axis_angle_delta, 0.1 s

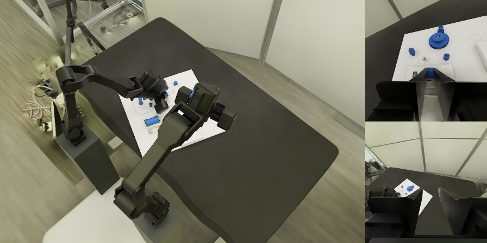R 332 -206 389, 81 21 -55, 22 -97 -5, 33. L 418 111 40, 70 -15 -70, -40 -89 -22, 9. Camera -127 -505 1178, 37 35 -86, 68 -73 0

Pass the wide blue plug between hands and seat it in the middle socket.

right gripper: 3.4
left position: 0.0 0.3 -0.2; rotation: -1.00 -0.01 -0.08 6.2; gripper: 0.0
